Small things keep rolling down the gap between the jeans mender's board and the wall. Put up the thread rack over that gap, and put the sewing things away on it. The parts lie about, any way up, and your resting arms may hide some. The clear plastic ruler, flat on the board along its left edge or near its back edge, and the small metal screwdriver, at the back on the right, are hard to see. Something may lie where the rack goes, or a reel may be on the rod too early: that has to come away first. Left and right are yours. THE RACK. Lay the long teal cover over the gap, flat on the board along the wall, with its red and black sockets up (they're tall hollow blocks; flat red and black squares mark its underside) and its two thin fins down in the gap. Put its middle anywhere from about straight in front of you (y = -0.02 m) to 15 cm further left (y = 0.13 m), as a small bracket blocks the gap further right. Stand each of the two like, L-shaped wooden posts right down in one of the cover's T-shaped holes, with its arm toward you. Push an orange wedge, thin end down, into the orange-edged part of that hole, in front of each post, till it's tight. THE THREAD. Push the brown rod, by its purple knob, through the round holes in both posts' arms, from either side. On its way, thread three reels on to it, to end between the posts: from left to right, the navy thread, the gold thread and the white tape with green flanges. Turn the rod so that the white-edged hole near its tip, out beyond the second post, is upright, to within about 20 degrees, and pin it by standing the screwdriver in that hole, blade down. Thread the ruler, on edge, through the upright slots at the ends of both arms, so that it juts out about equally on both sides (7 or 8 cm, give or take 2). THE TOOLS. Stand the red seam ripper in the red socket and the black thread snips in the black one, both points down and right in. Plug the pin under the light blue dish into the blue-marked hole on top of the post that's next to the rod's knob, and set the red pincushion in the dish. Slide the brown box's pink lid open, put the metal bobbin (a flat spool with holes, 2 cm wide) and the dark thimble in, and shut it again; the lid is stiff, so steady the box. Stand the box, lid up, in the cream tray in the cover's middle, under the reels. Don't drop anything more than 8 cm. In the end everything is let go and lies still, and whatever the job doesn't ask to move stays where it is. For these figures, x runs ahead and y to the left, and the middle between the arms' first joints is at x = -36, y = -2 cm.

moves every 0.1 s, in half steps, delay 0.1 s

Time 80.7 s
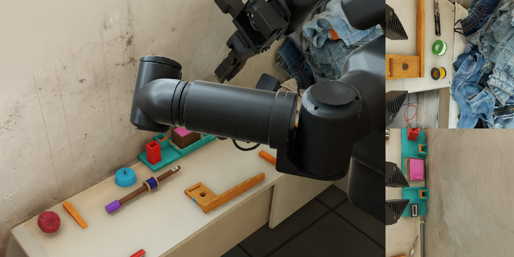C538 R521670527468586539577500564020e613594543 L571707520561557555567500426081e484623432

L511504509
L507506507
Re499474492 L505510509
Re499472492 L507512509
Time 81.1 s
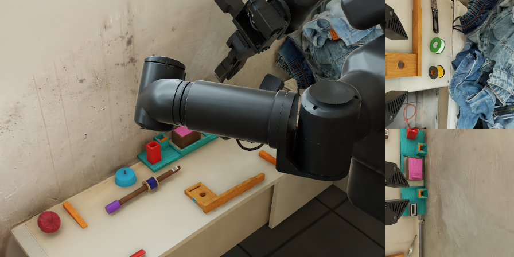C538 R521670527468586539577500564020e612592543 L573709521561558555567499426081e486624434

R500496502 L507510509
L507510507
L505508507
L502504504
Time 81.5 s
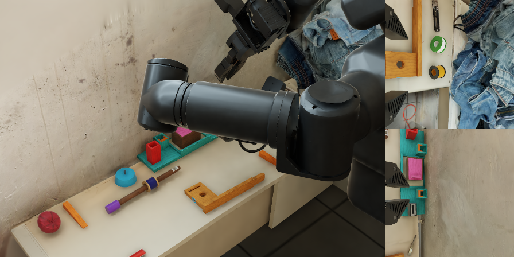C538 R521670527468586539577500564020e612590542 L575711522561558555567499426081e487626435

hold
hold
hold
hold
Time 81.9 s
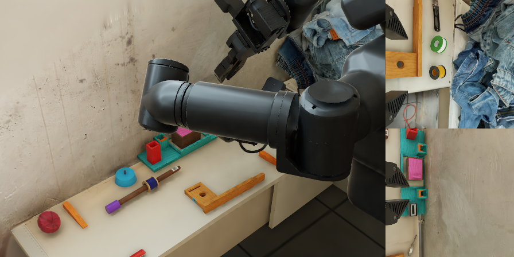C538 R521670527468586539577500564020e612589542 L575711523561557555567499426081e487627436

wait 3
L508514505
L513526509502502500500
L513534509
L509530509
L509526507
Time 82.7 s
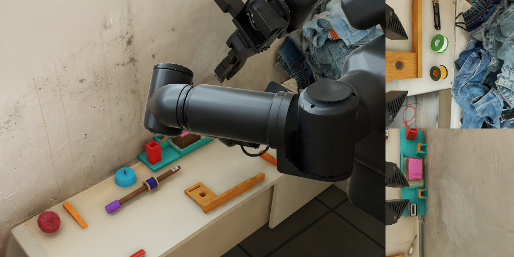C538 R521670527468586539577500564020e612589542 L577716525561557555567500425081e489630438

L506514505
L504512502
L506512505
L508514503
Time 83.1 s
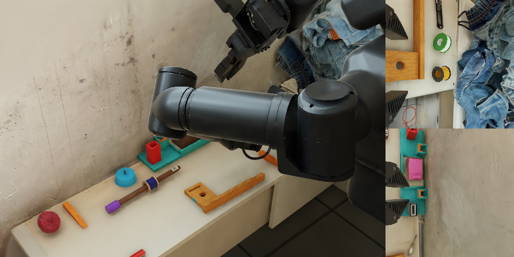C538 R521670527468586539577500564020e612589542 L578720526561557555567500426081e491633440

L506512503
L504508502
L504508502
L504508502
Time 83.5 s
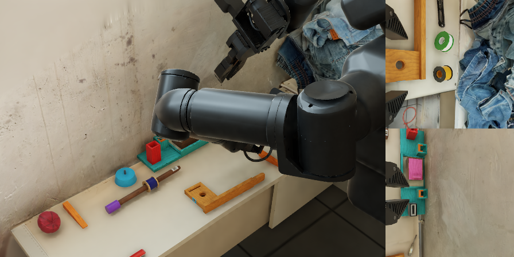C538 R521670527468586539577500564020e612589542 L579722527561557555567500426081e492635441

L502506500500500500460
L502502500500500500460
L500500500500500500460
L500500500500500500477
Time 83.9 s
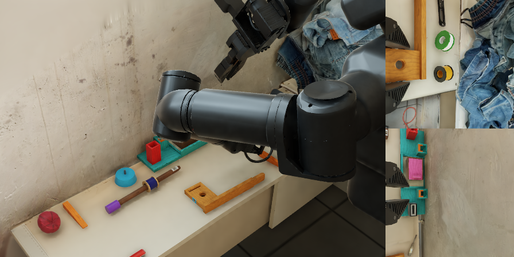C538 R521670527468586539577500564020e612589542 L579722527561557555567500425052e493636441

L500500500500500500481
L500500500500500500481
L500500500500500500481
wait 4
L498480500
L498462498
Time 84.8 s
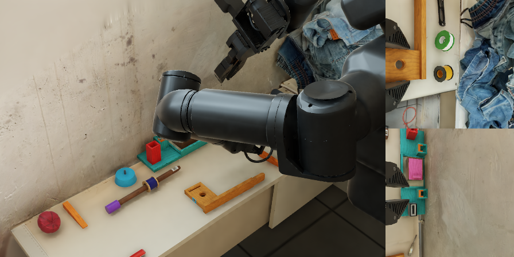C538 R521670527468586539577500564020e612589542 L579722526561557555566500425052e492635440

L494440497503496490490
L491432493506492479490
L481440484509488471490
L480448478510488465490
